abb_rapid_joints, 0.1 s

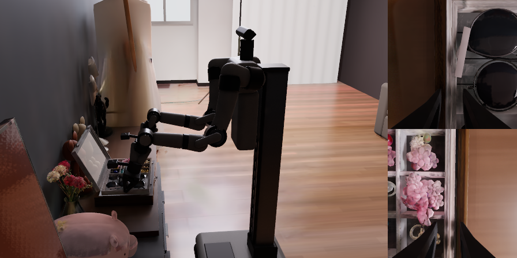R joints 9 -26 -7 -101 -27 77 1, 554 -69 70, 41 -1 -91, -3 -100 0, 25. L joints -11 11 0 -91 12 76 -2, 577 243 71, 37 -1 -93, -3 -100 0, 24. Torso joints 628. Base. Camera 437 1675 853, -9 -93 -34, -99 10 0
T_ROB_R: MoveAbsJ [9.5,-25.9,-7.2,-100.7,-26.8,76.6,1.1], vmax, fine, tool0;
T_ROB_R: g_MoveTo 25.0;
T_ROB_L: MoveAbsJ [-10.8,11.1,0.0,-90.7,12.3,76.2,-1.8], vmax, fine, tool0;
T_ROB_L: g_MoveTo 23.8;
Set_torso [628.4];
Set_base [0.0,0.0,0.0];

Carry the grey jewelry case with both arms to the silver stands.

T_ROB_R: MoveAbsJ [9.8,-26.2,-7.1,-100.9,-27.1,76.6,1.3], vmax, fine, tool0;
T_ROB_R: g_MoveTo 0.0;
T_ROB_L: MoveAbsJ [-10.7,11.1,0.0,-90.9,12.3,75.9,-1.7], vmax, fine, tool0;
T_ROB_L: g_MoveTo 0.0;
